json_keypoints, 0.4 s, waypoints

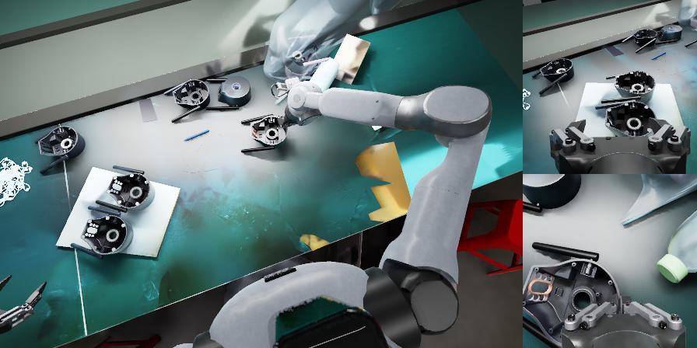R 584 -232 50, 27 0 -96, -3 -100 -1, 5. L 300 577 258, 71 -37 -60, -48 -88 -2, 90. Camera 133 27 978, 31 -11 -95, -34 -94 0
{"right": {"points": [551.7, -232.3, 165.8, 584.0, -219.7, 50.2, 583.3, -245.2, 50.1]}, "left": {"points": [215.5, 621.8, 330.2, 273.9, 528.9, 256.9, 326.7, 625.1, 259.1]}}

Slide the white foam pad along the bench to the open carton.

{"right": {"points": [550.6, -231.3, 168.6, 581.9, -203.1, 52.8, 580.7, -259.4, 52.4]}, "left": {"points": [215.9, 621.7, 330.7, 274.7, 528.6, 257.9, 327.4, 624.9, 260.1]}}
